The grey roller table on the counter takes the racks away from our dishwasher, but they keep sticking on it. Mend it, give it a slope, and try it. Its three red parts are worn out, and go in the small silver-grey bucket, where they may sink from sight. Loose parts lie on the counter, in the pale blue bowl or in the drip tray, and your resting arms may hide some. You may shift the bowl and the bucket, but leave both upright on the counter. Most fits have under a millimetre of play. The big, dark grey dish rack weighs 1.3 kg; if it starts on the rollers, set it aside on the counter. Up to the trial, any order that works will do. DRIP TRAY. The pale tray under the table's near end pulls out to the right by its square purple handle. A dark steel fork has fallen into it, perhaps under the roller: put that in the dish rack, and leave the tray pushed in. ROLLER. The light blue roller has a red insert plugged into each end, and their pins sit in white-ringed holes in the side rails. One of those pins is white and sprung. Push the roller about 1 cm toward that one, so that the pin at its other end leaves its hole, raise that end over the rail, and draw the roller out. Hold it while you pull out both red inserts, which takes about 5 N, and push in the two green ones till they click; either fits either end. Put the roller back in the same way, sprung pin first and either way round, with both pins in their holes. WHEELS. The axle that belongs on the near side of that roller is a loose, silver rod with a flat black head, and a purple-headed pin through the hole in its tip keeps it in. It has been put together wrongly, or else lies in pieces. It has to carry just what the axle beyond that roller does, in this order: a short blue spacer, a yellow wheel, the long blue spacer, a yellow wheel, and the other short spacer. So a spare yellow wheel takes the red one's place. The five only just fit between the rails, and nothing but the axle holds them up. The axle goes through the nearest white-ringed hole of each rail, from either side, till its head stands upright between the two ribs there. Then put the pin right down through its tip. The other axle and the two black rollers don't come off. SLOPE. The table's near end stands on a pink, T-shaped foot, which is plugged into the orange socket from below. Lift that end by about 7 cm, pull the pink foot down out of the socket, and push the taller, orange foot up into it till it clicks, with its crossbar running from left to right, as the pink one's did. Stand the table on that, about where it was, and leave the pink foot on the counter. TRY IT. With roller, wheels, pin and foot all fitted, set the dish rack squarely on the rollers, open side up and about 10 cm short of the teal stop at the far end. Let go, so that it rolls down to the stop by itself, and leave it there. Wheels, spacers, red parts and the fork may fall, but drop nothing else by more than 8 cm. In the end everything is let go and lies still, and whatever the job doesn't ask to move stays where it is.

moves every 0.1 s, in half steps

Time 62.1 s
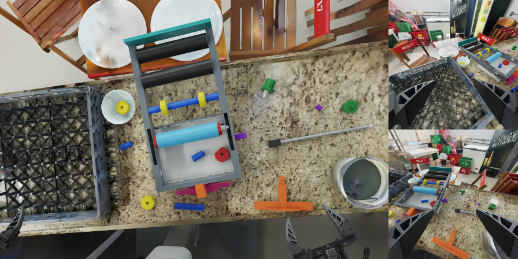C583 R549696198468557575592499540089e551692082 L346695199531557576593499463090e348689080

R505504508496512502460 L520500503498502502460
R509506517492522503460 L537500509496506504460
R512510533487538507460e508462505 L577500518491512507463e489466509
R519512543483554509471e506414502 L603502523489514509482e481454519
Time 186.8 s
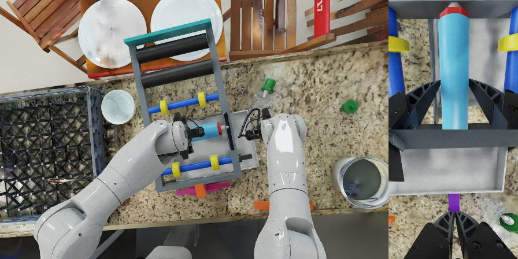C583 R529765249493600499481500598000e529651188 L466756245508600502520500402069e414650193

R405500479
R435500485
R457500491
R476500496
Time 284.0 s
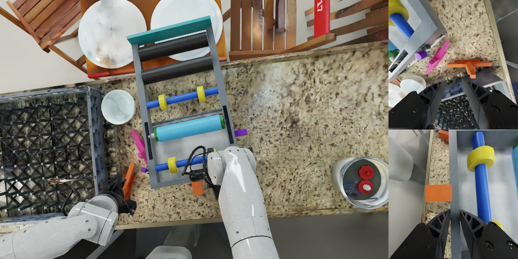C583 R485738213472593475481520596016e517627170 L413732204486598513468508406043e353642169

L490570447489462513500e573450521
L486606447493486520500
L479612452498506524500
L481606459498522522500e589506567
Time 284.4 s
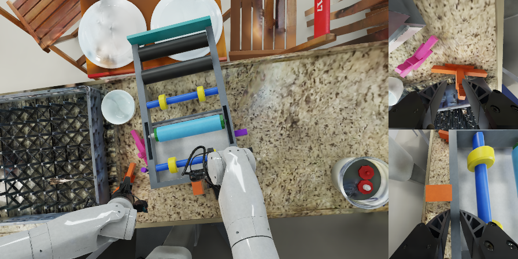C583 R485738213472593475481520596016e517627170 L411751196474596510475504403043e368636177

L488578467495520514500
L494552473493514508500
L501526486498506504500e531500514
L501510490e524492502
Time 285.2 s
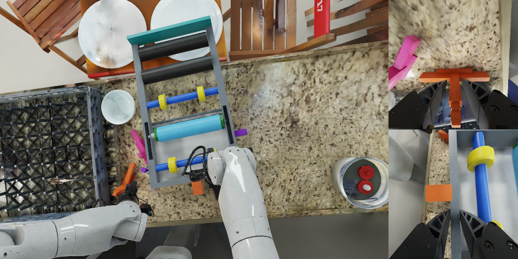C583 R485738213472593475481520596016e517627170 L409760193469594511468500405043e378638184

L502502496
hold
hold
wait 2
L494508502500500504500
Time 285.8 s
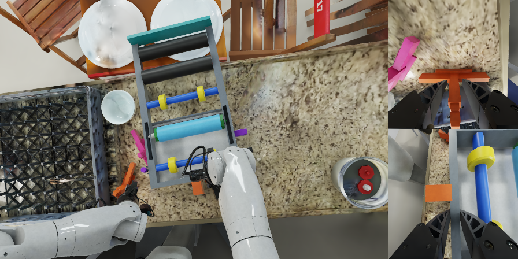C583 R485738213472593475481520596016e517627170 L410760192469594510468500405043e379638184

L486516505503500508500
L477524506505498514500e553500516
L471528506505498518500e569500517
L475524508505502514500
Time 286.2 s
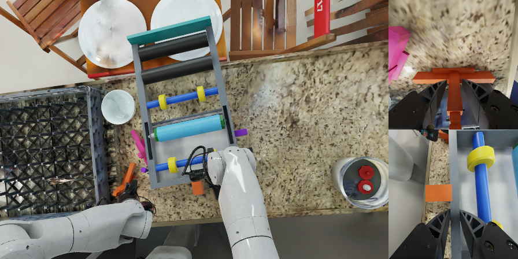C583 R485738213472593475481520596016e517627170 L406765194461591513468500405043e388639187

L480520505503500512500
L486510503501498508500e536498503
L494502502e529490494
L498496506
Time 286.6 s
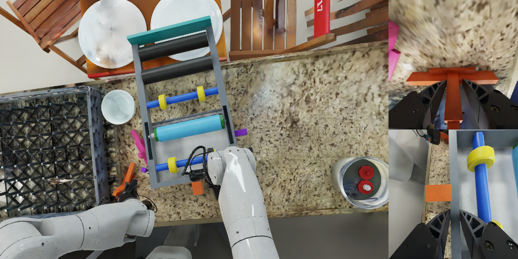C583 R485738213472593475481520596016e517627170 L404767194457589514468499405043e393640188

L498498506
L498498504
hold
hold
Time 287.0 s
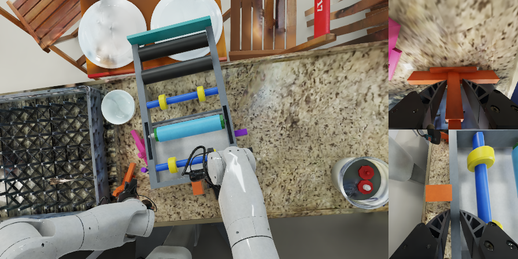C583 R485738213472593475481520596016e517627170 L404767194457589514468500405043e393639188

hold
L500500500500500500460
L500500500500500500460
L500500500500500500472e525486490
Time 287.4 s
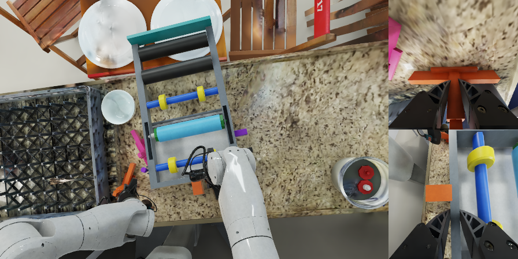C583 R485738213472593475481520596016e517627170 L404767194457589514468500405024e393639188

L500500500500500500477e525486490
L500500500500502500477
L500500500500500500477
hold
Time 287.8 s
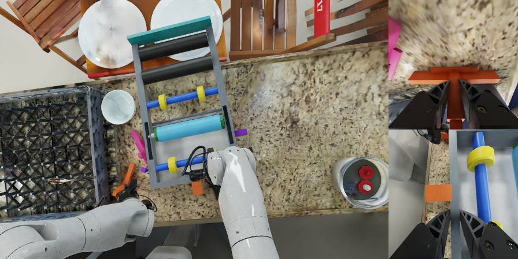C583 R485738213472593475481520596016e517627170 L404767194457589514468500405024e396638187

hold
hold
hold
hold
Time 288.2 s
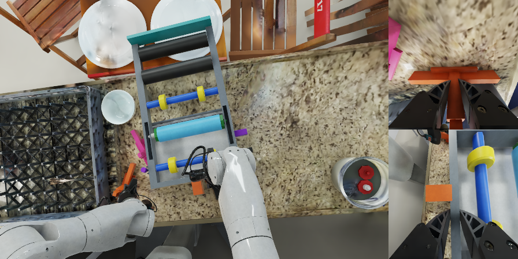C583 R485738213472593475481520596016e517627170 L404767194457589514468500405024e397637186

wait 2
L502480496502502504490
L503462492502502506490
L522444474509512521490e584458450
L541436455514518533490e652456423
